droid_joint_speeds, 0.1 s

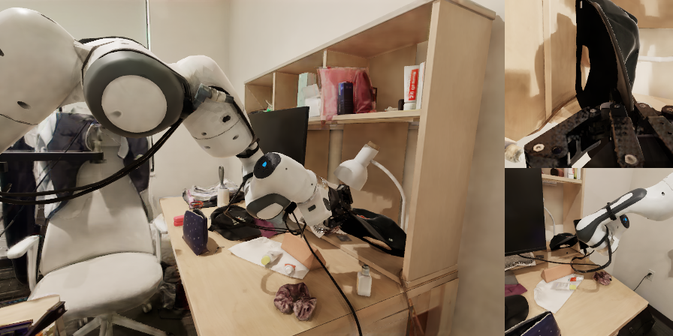R joints -25 51 32 -95 24 208 48, 852 -81 188, 88 -7 -47, 47 -3 88, 7. Camera 225 -489 418, 55 82 -14, 83 -56 2

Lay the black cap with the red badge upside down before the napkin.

[0.01, 0.01, -0.01, 0.02, 0.00, -0.02, 0.00, 1.00]
